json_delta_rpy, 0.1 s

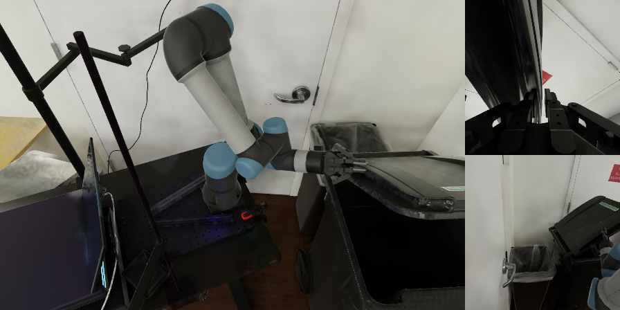R 360 -240 313, 65 -68 34, 20 58 79, 12. Camera -208 -623 1014, 25 61 -75, 93 -38 0

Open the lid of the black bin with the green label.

{"arm": {"position": {"x": 1.5, "y": 4.1, "z": 4.4}, "rotation": {"roll": -1.1, "pitch": 0.5, "yaw": 0.0}}}
